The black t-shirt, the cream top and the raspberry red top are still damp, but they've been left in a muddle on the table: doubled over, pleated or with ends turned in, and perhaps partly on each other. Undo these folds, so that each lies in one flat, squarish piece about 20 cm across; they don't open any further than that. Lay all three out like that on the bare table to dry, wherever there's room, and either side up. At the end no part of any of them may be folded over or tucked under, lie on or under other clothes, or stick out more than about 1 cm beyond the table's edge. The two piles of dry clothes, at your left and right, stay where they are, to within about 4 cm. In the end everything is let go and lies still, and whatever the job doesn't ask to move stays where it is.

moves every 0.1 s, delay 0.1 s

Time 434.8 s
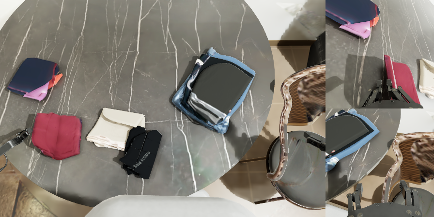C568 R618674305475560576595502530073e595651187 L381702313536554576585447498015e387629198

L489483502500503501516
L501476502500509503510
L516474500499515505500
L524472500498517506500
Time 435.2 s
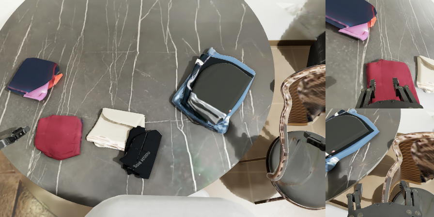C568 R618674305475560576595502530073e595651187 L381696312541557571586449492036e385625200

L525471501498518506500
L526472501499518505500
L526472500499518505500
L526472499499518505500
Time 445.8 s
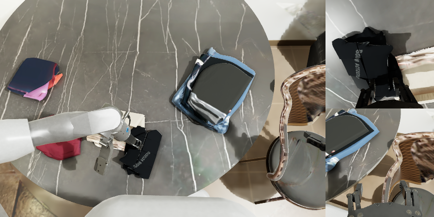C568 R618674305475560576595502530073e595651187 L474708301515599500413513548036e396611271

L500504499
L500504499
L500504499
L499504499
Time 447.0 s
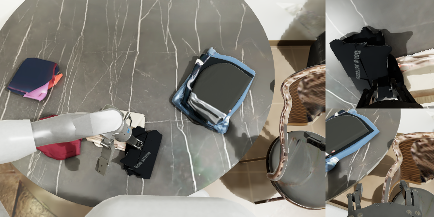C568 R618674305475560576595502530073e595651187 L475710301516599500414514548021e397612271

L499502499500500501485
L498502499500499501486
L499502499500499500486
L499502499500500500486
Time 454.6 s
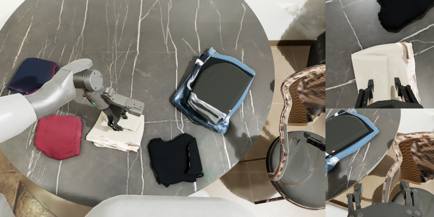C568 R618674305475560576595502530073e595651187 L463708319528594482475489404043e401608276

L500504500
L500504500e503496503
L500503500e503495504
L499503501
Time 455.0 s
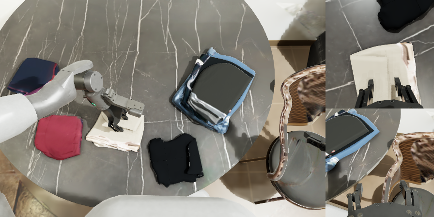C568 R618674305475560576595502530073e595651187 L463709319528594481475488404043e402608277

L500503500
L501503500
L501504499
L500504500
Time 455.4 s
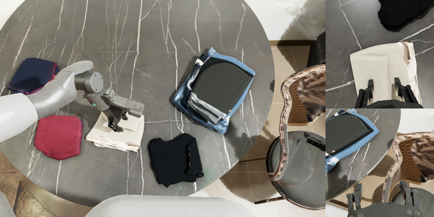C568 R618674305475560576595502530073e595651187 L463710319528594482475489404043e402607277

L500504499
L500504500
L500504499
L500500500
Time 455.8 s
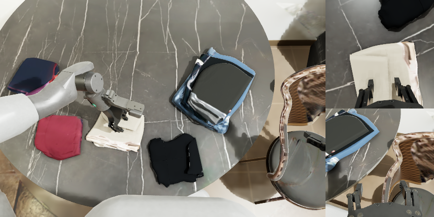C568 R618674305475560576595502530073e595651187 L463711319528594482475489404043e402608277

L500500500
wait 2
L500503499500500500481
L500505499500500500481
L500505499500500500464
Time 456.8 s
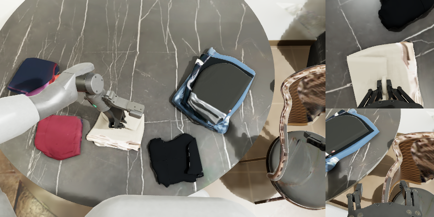C568 R618674305475560576595502530073e595651187 L463712319528594482475489404010e402608277

L499501500500500500492
L500482506499496498492
L501462513499492495492
L503451524500491493492
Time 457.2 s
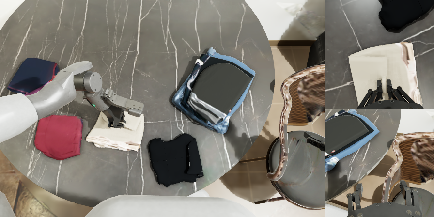C568 R618674305475560576595502530073e595651187 L463708320531593481478488403010e402607277

L504452528500491493492
L503471519501494496492
L500488509501498498492
L500498501
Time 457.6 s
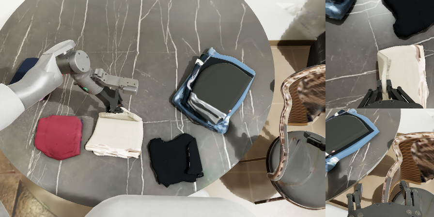C568 R618674305475560576595502530073e595651187 L464694328539591485487489401009e399603275

hold
hold
L501498500
L501498500
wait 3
L500501504e502501502
L500505512500499501492e509503507
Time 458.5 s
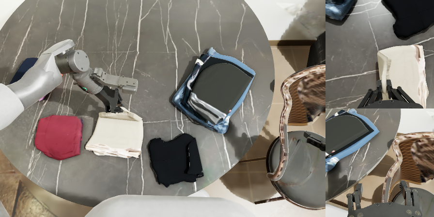C568 R618674305475560576595502530073e595651187 L464693328540591485487489401009e400603276

L501510523499498501492e518506514
L503513530499497501492e526509518
L503515534499496502492e532511520
L504515534499497501492e536512519
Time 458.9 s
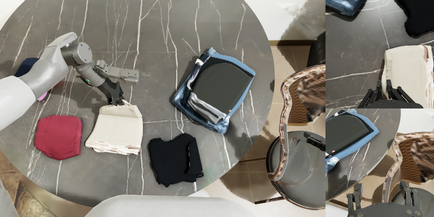C568 R618674305475560576595502530073e595651187 L465697338539591485490488401010e407606281

L505513532500497501492e537512517
L504512527500497502492e533511513
L505509519500497501492e528510510
L504506512e518506505
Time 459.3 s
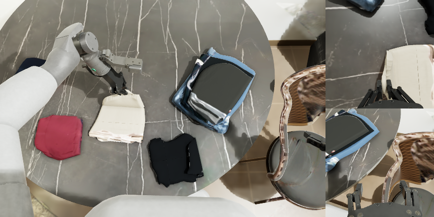C568 R618674305475560576595502530073e595651187 L466701349539591486494488401010e419610287

L501504504e508504502
L499504500
L499503499
L499503499
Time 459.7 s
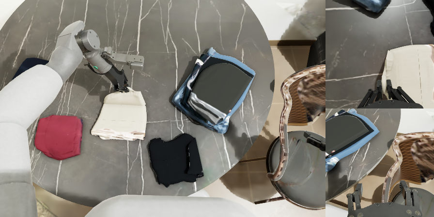C568 R618674305475560576595502530073e595651187 L467701352539591487495488401010e423611289

L499503499
L499503499
L499503499
L499503499
L499503499
L500504505
L501506510
L501507513502500501492
L501508513
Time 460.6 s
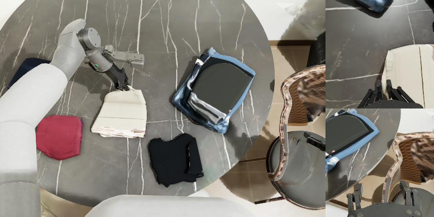C568 R618674305475560576595502530073e595651187 L468702354539591487495488401010e427612290

L500508512502500500514
L500508511503499500500
L499504509504499501517
L502495512505500500509e499493502
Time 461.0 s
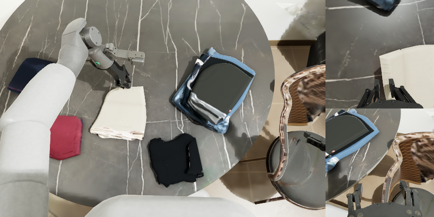C568 R618674305475560576595502530073e595651187 L468704359539591490495492400022e432614290

L501478511509500499513e472476498
L497466509512500500510
L498451500513501499509
L501445495514501498500
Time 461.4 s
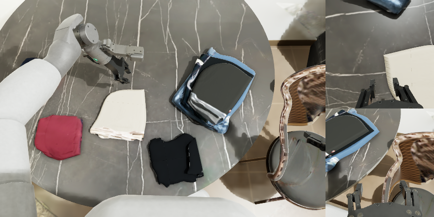C568 R618674305475560576595502530073e595651187 L468695363540592503496505400037e422606289

L501464495509501498500
L501486498503501499500
hold
hold
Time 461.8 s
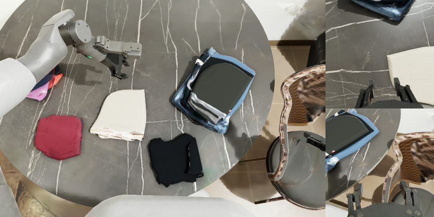C568 R618674305475560576595502530073e595651187 L468683362542590512495515401040e410598284

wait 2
R499501501e500500500
R496504503e499500500
R491508506e498501499
R485512509500500499500e497501498
R479515512501501499500e496501497
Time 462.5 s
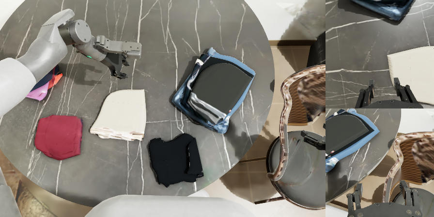C568 R616676307476560576596501529073e595651187 L468683362542590512495516401040e410598284

R473518513e495501496
R469522513500501500500e495501497
R464523513e494502497
R458523512500501501500e493502496
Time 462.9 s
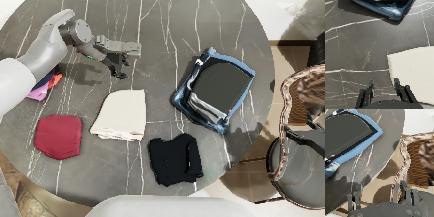C568 R606684312479560577596500527073e593651186 L468683362542590512495516401040e410598284

R454522510501502501500e492502495
R450522507500502502500e492501495
R447522504500502503500e492501495
R446520501499503503500e492501495
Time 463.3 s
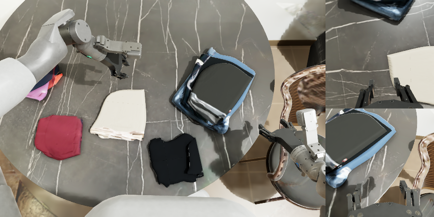C568 R589692316482559579597500522073e590652184 L468683362542590512495516401040e410598284

R444519497499504503500e491501495
R443516493499504504500e491501494
R442514489498504505500e491501494
R444512485497504504500e491501495
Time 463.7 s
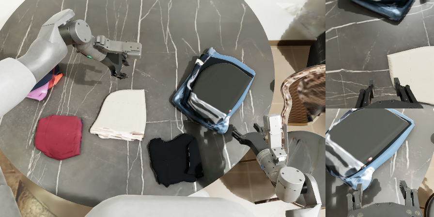C568 R569699315485559579599504515073e587652182 L468683362542590512495516401040e410598284

R446509482496504504500e491501495
R449507479496505505500e491500495
R453505477495505505500e492500495
R456504475495504505500e492500495
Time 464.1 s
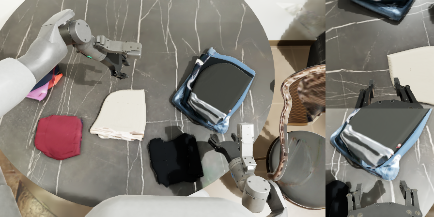C568 R550703307489563577599510506073e584652180 L468683362542590512495516401040e410598284

R460502476495503504500e493500495
R465501476495503503500e493500496
R470499477495503503500e494500496
R474499479495502503500e495499497
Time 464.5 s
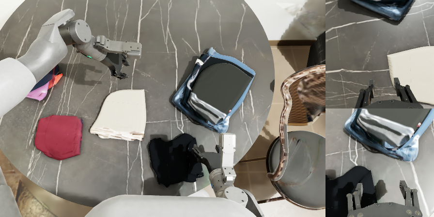C568 R536704298491568573599514500073e581652178 L468683362542590512495516401040e410598284

R480498483496502502500e496500498
R485498487497501501500e497500498
R490499492e498500498
R496500497e499500499
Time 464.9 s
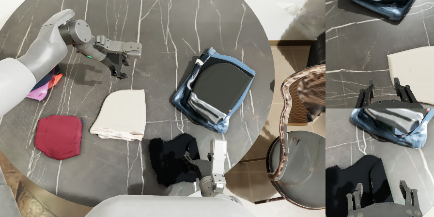C568 R529704291491571570599515497073e580652177 L468683362542590512495516401040e410598284

hold
hold
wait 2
R499502499500501500468
R498503499500501500468
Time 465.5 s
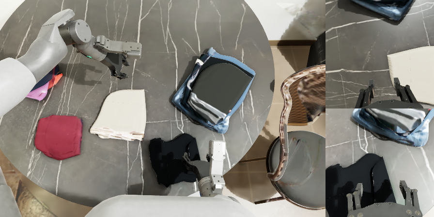C568 R528704291491571570599516496067e580652177 L468683362542590512495515401040e410598284

R497506498500500500479
R498505498500500500495
R498505498
R497505498
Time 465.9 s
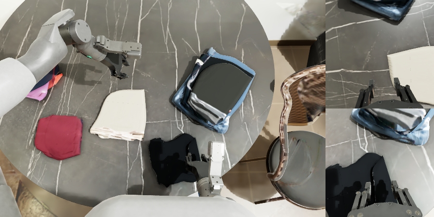C568 R528705291492571570599516495041e579652177 L468683362542590512495515401040e410598284

R498504498
R498502499
hold
hold
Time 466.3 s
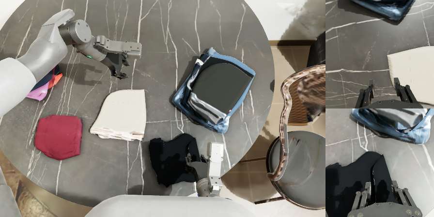C568 R528706290492571570599516496041e578653177 L468683362542590512495515401040e410598284

R498503499495498501500
R497505499490497501500
R500501503489499501500
R501499504494500501500
R502498505
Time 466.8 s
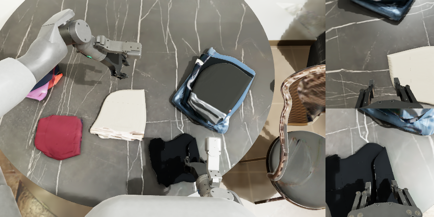C568 R526708289489580559599516497041e575655179 L468683362542590512495515401040e410598284

R501499502
hold
hold
R500502502
R500504502
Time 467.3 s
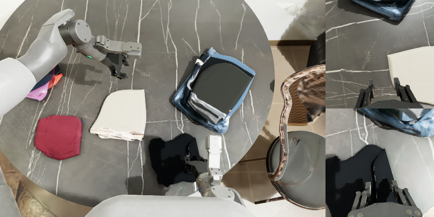C568 R527708290489580559599517496041e574655180 L468683362542590512495515401040e410598284

R500505502
R500505501
R499505501
R499506500
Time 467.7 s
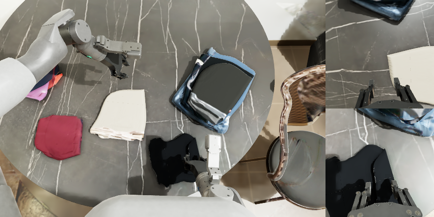C568 R526710290489580559598517496041e574656180 L468683362542590512495515401040e410598284

R499505500
R499505500
R499505500
R499506500
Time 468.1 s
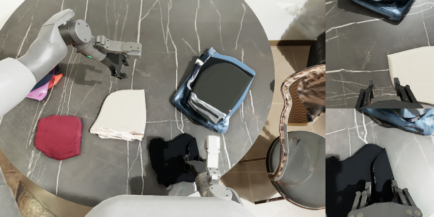C568 R526712290489580559598517496041e574656181 L468683362542590512495515401040e410598284

R499506500
R499506500
R499506499
R500500500
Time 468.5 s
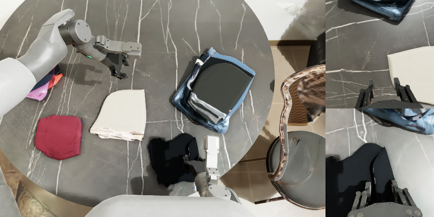C568 R526713291489579560598517496041e574656181 L468683362542590512495515401040e410598284

R500500500
hold
hold
R500503500500501500483
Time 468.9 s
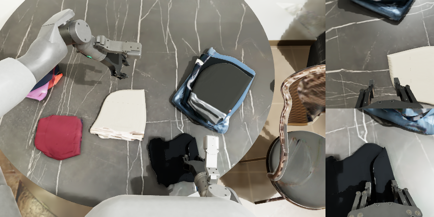C568 R526713291489580559599517496041e574656181 L468683362542590512495515401040e410598284

R500505500500501500483
R500505499500500500465
R500505498500499499472
R502506496499499499480
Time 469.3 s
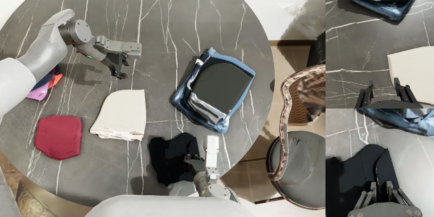C568 R525713292488578561598518496018e574656182 L468683362542590512495515401040e410598284

R503506496498500499485
R503506496498500499487
R503506496498500499488
R503506496498500499488
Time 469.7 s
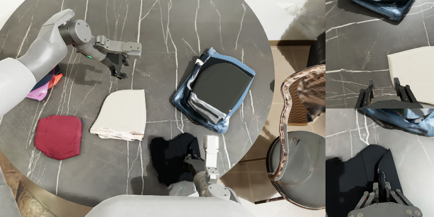C568 R525713292488578561598519496013e574656182 L468683362542590512495515401040e410598284

R503506496
R503498496495498503490
R503490496492496508490
R505485499492495512490
